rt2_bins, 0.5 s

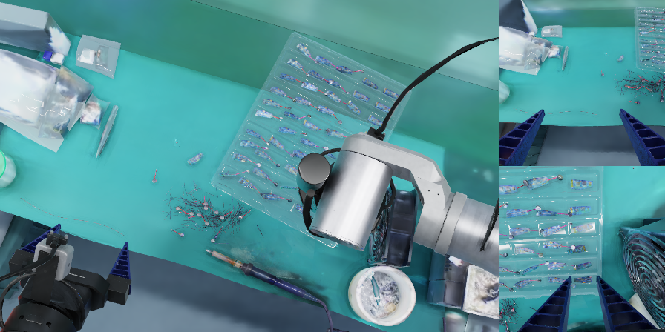R 335 -135 39, 12 -6 -99, -36 -93 1, 36. L 244 228 89, 80 -10 -59, -14 -99 -2, 103. Camera 197 -15 1016, 19 2 -98, 12 -99 0

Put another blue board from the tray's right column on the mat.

0 129 128 121 129 128 154 169 128 128 128 128 128 128 0
